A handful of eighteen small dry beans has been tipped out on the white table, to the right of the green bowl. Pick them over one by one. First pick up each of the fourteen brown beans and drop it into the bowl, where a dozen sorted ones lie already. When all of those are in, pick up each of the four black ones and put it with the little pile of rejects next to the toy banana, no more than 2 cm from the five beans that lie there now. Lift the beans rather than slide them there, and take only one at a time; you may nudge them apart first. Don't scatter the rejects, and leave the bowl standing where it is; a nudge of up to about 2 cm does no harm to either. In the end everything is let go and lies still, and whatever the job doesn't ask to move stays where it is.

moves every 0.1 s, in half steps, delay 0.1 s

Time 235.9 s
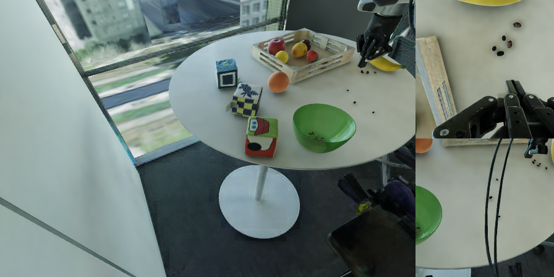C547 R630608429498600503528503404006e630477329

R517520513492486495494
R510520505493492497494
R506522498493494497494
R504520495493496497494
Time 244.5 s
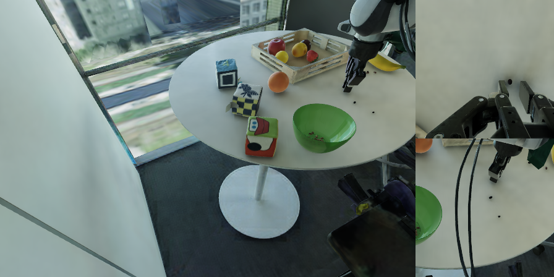C547 R611616407501600499472500404022e618471323

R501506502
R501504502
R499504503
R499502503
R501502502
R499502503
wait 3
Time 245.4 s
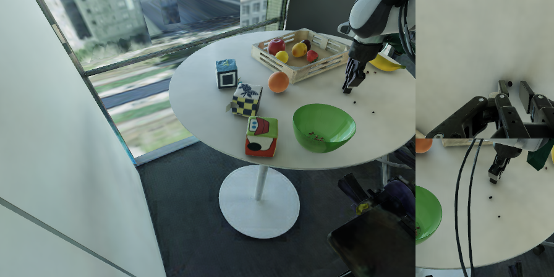C547 R611617407501600500472500404022e618471323

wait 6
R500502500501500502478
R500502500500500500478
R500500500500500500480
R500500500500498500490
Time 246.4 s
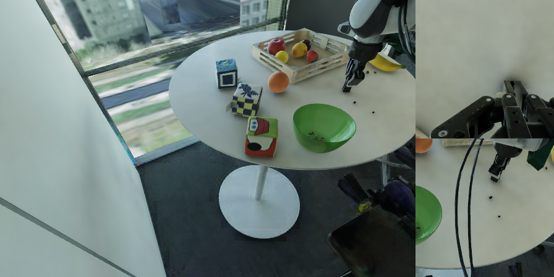C547 R611617408500600500471500404007e618472323

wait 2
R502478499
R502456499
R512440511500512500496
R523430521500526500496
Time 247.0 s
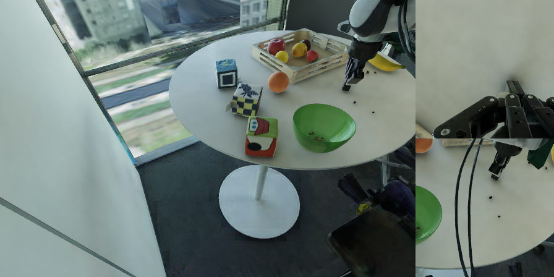C547 R610616409500600501472501404004e619471323

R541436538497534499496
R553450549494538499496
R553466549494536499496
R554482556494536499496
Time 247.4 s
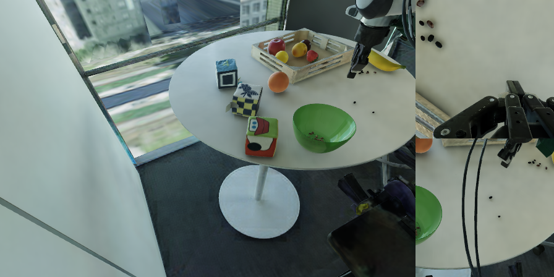C547 R616608416499600503459502409004e620470322

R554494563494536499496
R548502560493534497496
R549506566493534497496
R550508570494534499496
